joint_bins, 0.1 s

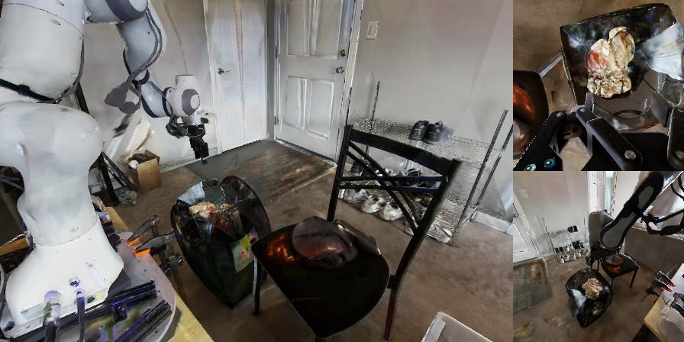R joints 33 31 0 -117 -5 150 49, 516 319 20, 5 -1 -100, 19 98 0, 71. Camera -16 -573 483, 61 64 -46, 71 -70 -2

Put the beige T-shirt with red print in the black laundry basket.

128 128 128 128 128 128 128 204
